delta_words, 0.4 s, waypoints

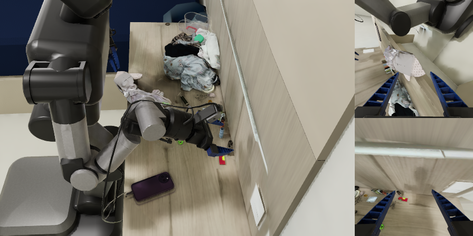R 151 888 657, 82 54 18, 21 1 -98, 102. L -293 1123 1255, 38 64 -67, -32 77 55, 86. Camera 1149, 0 77 64, 100 0 0

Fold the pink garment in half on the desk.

L right 16 down 29 near 27 tipaway 0 open 1
